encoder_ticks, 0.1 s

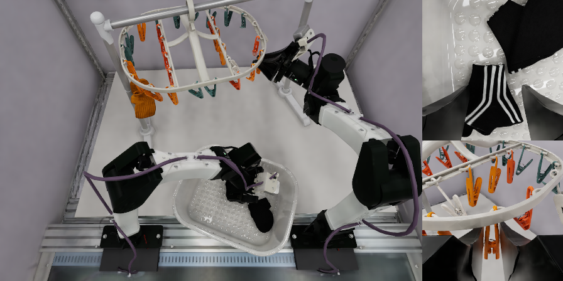R joints 9 93 65 43 -45 10, 451 -111 343, 57 80 19, 82 -58 -1, 15. L joints -63 108 68 -25 22 37, 144 -71 37, -16 -51 -85, -97 26 3, 63. Camera -113 10 856, 49 4 -87, 0 -100 -4
2149,3106,2790,2534,1542,2157,15,1329,3277,2817,1758,2293,2468,63

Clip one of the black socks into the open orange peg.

2149,3106,2790,2534,1542,2157,0,1332,3310,2826,1793,2303,2481,64
